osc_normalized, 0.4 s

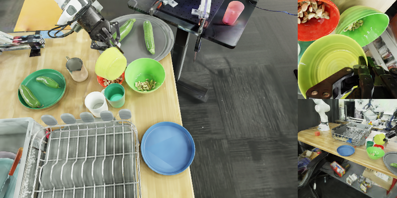R 567 -40 160, 5 77 -64, -84 38 39, 6. Camera 912 284 706, -38 -23 -89, -51 86 0

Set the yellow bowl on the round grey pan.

[-0.263, 0.001, 0.018, -0.721, 0.121, 0.091, 1.00]
